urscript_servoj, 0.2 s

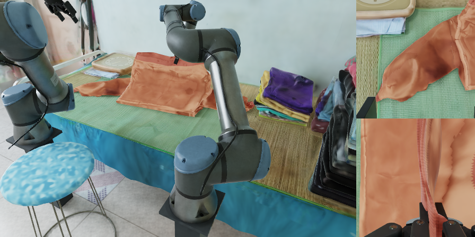R joints -56 -147 -25 -108 112 -65, 681 29 193, -34 20 -92, 94 14 -32, 9. L joints -45 -53 -111 -84 69 41, 376 446 423, 49 -1 -87, -2 -100 0, 88. Camera -453 -572 638, 75 39 -54, 46 -89 0
servoj([-0.9758, -2.5681, -0.4390, -1.8928, 1.9504, -1.1299]) # right
rq_move(228) # right
servoj([-0.7895, -0.9238, -1.9389, -1.4692, 1.2113, 0.7236]) # left
rq_move(0) # left

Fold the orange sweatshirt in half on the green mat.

servoj([-0.9760, -2.5732, -0.4395, -1.8889, 1.9504, -1.1302]) # right
rq_move(255) # right
